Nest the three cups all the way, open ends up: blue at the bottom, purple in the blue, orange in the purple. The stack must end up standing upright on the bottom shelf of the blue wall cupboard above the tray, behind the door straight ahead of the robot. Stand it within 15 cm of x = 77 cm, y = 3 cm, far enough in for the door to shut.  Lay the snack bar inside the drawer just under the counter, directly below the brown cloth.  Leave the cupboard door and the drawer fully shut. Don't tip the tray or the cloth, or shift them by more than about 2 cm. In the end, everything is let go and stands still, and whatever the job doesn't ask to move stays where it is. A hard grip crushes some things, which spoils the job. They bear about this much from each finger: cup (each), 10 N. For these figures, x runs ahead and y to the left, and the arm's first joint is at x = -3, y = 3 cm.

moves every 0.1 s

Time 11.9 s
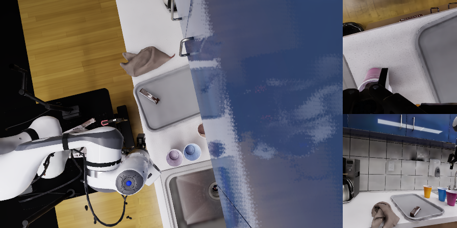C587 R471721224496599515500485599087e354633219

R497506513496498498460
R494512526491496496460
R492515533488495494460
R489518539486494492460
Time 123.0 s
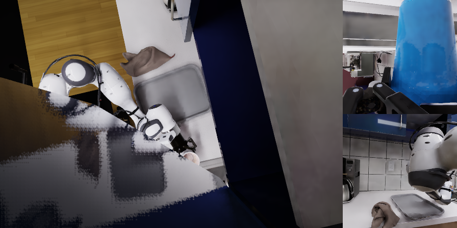C587 R526770201550535421584500554081e403708302

R502469504501497501500
R498482504502497502500
R496494504502498503500
R497499503501498503500
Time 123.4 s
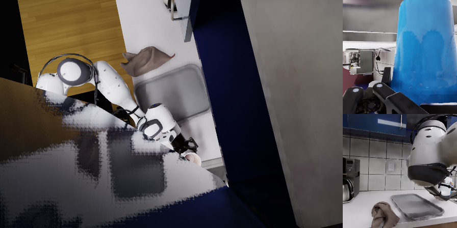C587 R527764202551535421584499554081e402704302

R498500503501498502500
R498500502501498502500
R499499502
R500499502
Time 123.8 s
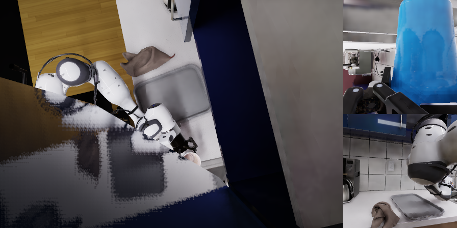C587 R526764202551536422584501555081e402703302

R500498502
hold
hold
hold
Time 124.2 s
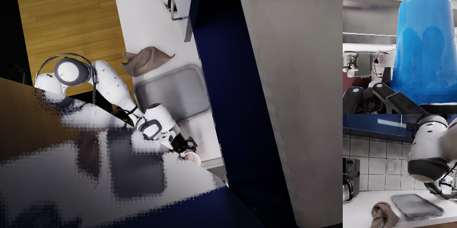C587 R526764202551537423583500555081e401700302

hold
hold
R499484512499498500500
R497467524499497500500
R493450537499496500500
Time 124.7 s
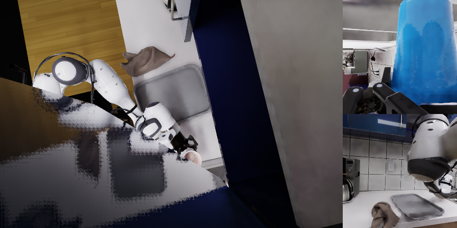C587 R527759206554535424582500558081e398699303

R488441545500496501500
R483439547501497502500
R481440546502498503500
R481441543502498503500
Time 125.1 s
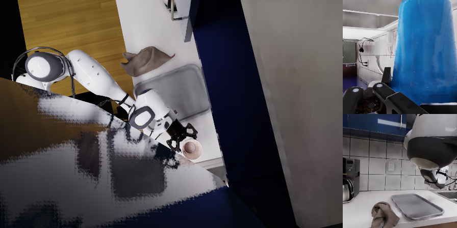C587 R525738221560533427577499563081e384689304

R482441541502498503500
R483440539502498503500
R484440538502498503500
R485438538502497503500
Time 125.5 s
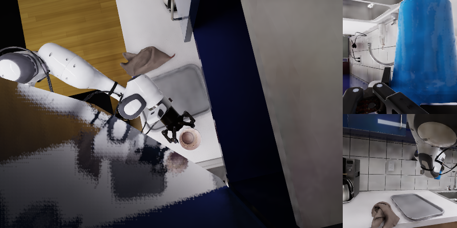C587 R521718233563534430574499567081e369678300

R487437538501497503500
R488435538501497503500e466478484
R489433539501497502500e470480484
R490431538501497502500
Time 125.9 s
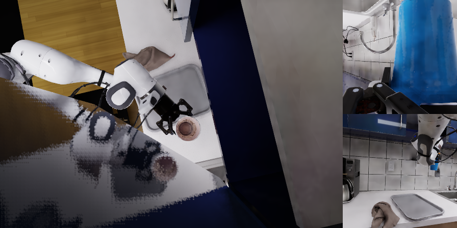C587 R517698244567535434571499571081e358671295

R490430537501497502500
R489429535501496502500
R489427534501496502500
R489426531500496502500
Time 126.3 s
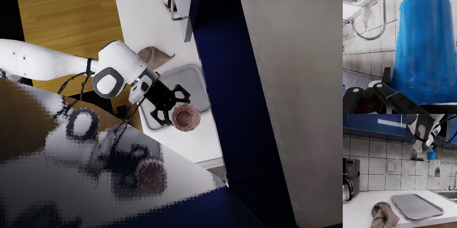C587 R514676253570535438567499575081e352666290

R489425529500496502500
R489424525500496503500
R489422523501496503500
R489421519501495503500
